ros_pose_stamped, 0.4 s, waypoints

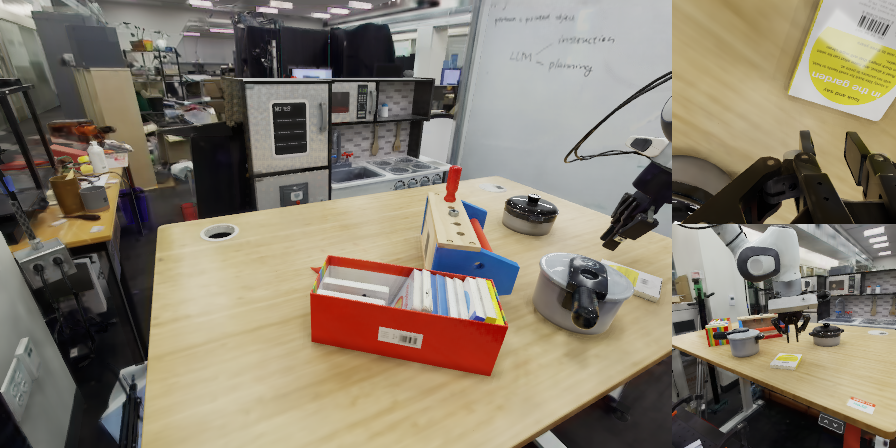R 463 -160 72, 23 9 -97, -52 85 -4, 29. Camera 249 639 392, 77 -46 -45, -51 -86 2
pose: {position: {x: 0.4631, y: -0.1597, z: 0.0723}, orientation: {x: -0.272, y: 0.954, z: 0.014, w: 0.125}}
gripper: {position: 0.0294}

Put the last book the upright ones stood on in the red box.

pose: {position: {x: 0.4251, y: -0.1541, z: 0.0811}, orientation: {x: -0.175, y: 0.982, z: -0.057, w: 0.053}}
gripper: {position: 0.0867}
